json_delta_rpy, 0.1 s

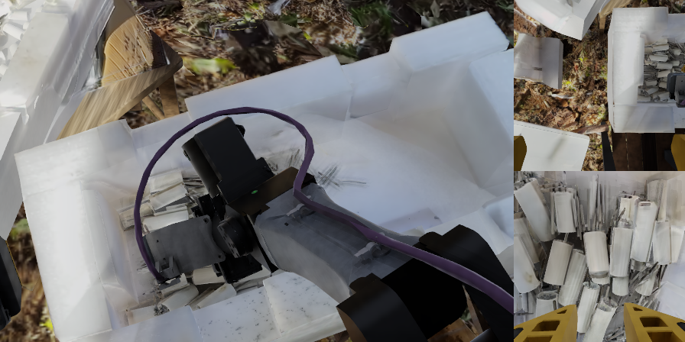R 350 -42 85, 30 21 -93, 94 6 32, 27. L 279 193 378, 47 -1 -88, 0 -100 2, 93. Camera 67 8 887, 40 -14 -91, -33 -94 0

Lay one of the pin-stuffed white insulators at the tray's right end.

{"right": {"position": {"x": 0.9, "y": 0.5, "z": -2.4}, "rotation": {"roll": 0.1, "pitch": 0.0, "yaw": 0.0}}}
